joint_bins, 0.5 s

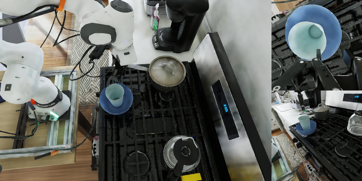R joints -5 -24 11 -151 -3 122 34, 367 16 214, -8 -13 -99, 45 88 -15, 45. Camera 395 -406 905, 5 45 -89, 100 -9 0

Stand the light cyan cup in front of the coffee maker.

129 123 127 123 127 128 127 130
